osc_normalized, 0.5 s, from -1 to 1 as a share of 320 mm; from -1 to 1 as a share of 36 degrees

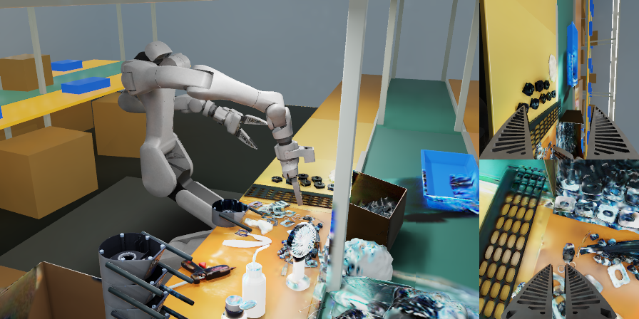R 630 -91 62, 25 6 -97, 25 -97 1, 22. L 362 263 192, 93 1 -38, 38 -1 93, 119. Camera 955 -1670 813, -32 88 -34, 94 34 0

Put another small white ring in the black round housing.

[0.005, -0.001, -0.080, 0.000, -0.004, -0.002, 0.63, 0.000, 0.000, 0.000, 0.000, 0.000, 0.000, -0.98]
